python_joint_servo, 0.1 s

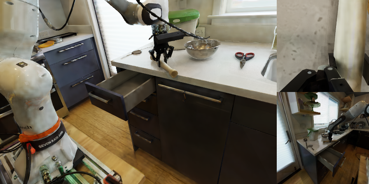R joints 7 24 -13 -105 8 129 -69, 637 -55 19, 0 1 -100, -85 53 1, 35. Camera -84 -563 374, 61 61 -51, 65 -75 -13
arm.servo_j([0.116, 0.421, -0.227, -1.838, 0.135, 2.253, -1.202])
arm.gripper.move(0.035)

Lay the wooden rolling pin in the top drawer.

arm.servo_j([0.120, 0.417, -0.229, -1.849, 0.129, 2.267, -1.189])
arm.gripper.move(0.000)
